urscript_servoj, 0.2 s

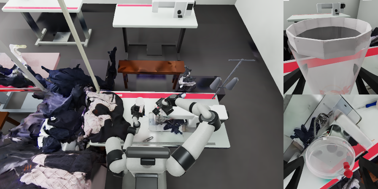R joints -96 40 -104 -94 8 0 -54, 408 -132 251, 1 0 -100, 76 65 0, 88. L joints 29 8 -16 -118 -10 5 -3, 492 59 153, 97 -24 -10, -24 -97 -1, 72. Camera -129 19 1349, 52 2 -85, 3 -100 0
servoj([-1.6708, 0.6946, -1.8206, -1.6406, 0.1400, 0.0023, -0.9499]) # right
rq_move(5) # right
servoj([0.5115, 0.1349, -0.2828, -2.0569, -0.1675, 0.0794, -0.0458]) # left
rq_move(50) # left

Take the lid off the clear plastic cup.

servoj([-1.7027, 0.7025, -1.8214, -1.6793, 0.1669, 0.0249, -0.9640]) # right
rq_move(0) # right
servoj([0.5090, 0.1611, -0.2699, -2.1286, -0.1587, 0.1133, -0.0630]) # left
rq_move(62) # left
